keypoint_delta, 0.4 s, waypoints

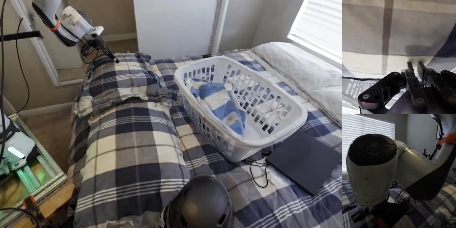R -324 535 1020, 60 80 5, -38 22 90, 15. Camera 721, 1 69 72, 100 -2 0

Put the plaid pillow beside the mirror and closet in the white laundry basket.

R502478492490507510502501482
